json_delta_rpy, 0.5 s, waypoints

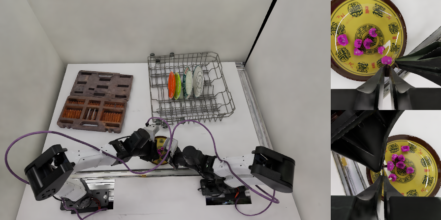R 145 -48 61, 45 80 -39, 87 -49 0, 2. L 154 -17 64, 26 -64 -73, -50 -73 46, 10. Camera -166 -9 984, 52 -7 -85, -10 -99 2

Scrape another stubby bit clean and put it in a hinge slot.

{"right": {"position": {"x": 0.7, "y": -1.1, "z": -2.1}, "rotation": {"roll": -0.7, "pitch": 0.3, "yaw": -0.2}, "grip": 0.00}, "left": {"position": {"x": 0.0, "y": 0.3, "z": -0.1}, "grip": 0.00}}
